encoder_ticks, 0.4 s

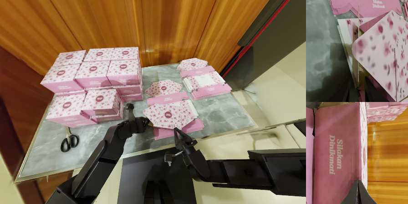R joints -13 43 96 -113 69 -23 66, 325 -85 71, 92 36 -15, 18 -5 98, 1. L joints -15 -17 -26 123 44 24 -51, 379 60 48, 49 -59 -64, -13 -78 61, 18. Torso joints 89. Base. Camera 220 25 518, 50 0 -86, 0 -100 0
1898,2538,3145,759,2838,1788,2800,1,1876,1859,1755,3444,2553,2322,1472,18,89,0,0,2048

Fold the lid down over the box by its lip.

1898,2533,3144,758,2839,1791,2801,0,1871,1858,1755,3443,2539,2320,1488,21,89,0,0,2048
